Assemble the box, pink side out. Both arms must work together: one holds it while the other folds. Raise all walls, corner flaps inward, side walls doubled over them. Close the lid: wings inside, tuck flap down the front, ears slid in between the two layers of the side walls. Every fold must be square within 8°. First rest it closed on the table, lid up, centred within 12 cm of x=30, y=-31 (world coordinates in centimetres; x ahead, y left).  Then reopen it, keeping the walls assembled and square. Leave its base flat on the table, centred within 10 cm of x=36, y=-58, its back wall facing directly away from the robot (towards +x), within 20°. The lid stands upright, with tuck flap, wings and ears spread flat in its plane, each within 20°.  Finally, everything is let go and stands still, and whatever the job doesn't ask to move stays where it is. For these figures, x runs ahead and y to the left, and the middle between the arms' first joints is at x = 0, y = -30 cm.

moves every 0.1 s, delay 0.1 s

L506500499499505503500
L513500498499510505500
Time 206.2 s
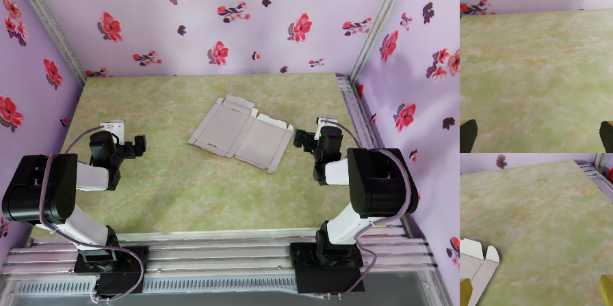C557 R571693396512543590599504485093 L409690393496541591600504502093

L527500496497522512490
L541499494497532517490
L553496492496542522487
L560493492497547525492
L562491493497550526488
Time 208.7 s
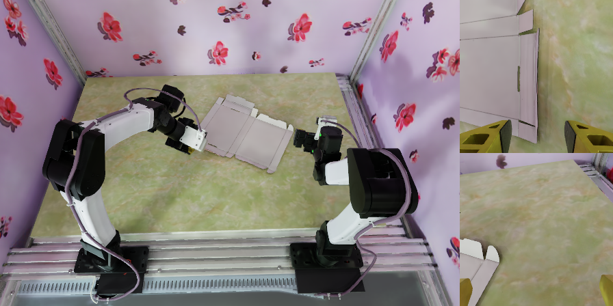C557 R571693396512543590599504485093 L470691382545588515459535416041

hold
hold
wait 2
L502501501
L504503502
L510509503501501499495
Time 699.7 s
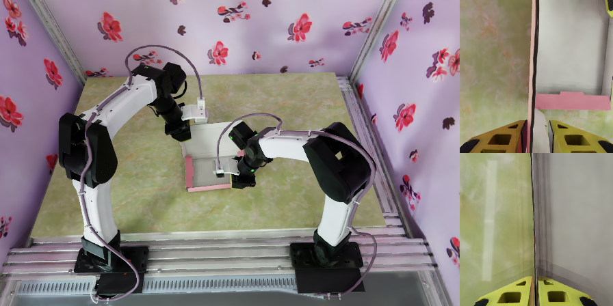C557 R501709352460591492491505600002 L466677380532594495514490401017

L486498502503502498500
L488498502502502498500
L493497503503502498500
L496497503503503498500
L498497502502503498500
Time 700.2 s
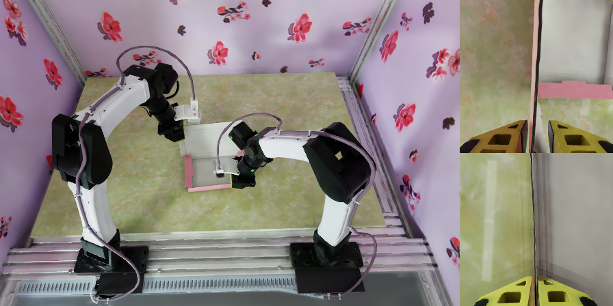C557 R501709352460591492491505600002 L462677380532595495514490401017

L499497503502502498500
L499497503502502498500
L499497503502502498500
L499498503
L500498502
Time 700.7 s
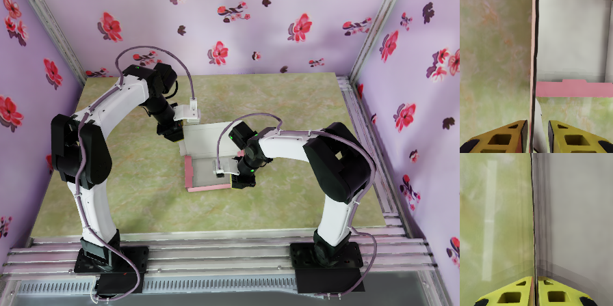C557 R501709352460591492491505600002 L461677380533594495512491401017

L501498502
hold
hold
hold
hold
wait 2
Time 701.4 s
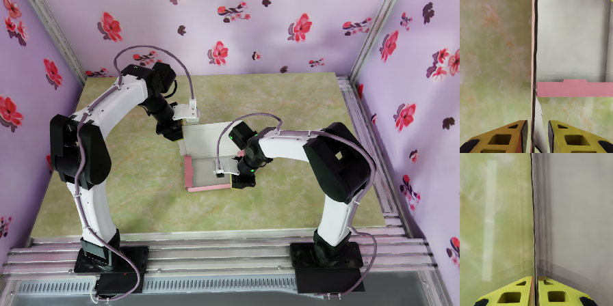C557 R501709352460591492491505600002 L461676381534594496511492401017

L500501502500499500493
L499501502500499500494
L499501502500500500493
L498501503
L499501503
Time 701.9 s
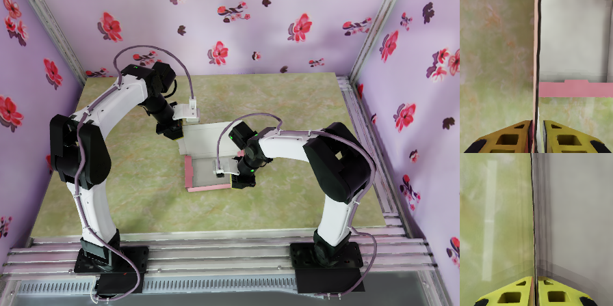C557 R501709352460591492491505600002 L461676381534594497511492401006

L499501503
L500501502500500500494
L500501502500500500494
R500500500500499500514 L500502502
R500500500500500500505 L500502502
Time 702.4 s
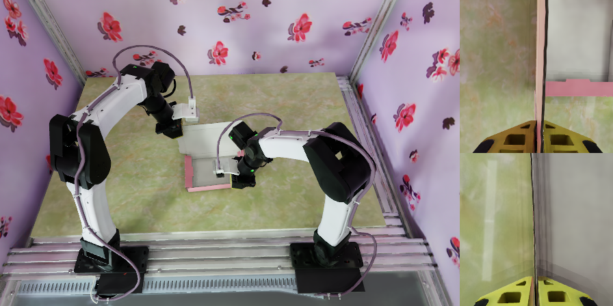C557 R501709352460591492491505600003 L461676381534594497511493401001

L500501501
hold
hold
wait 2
R500500500500500500506
R500500500500500500506
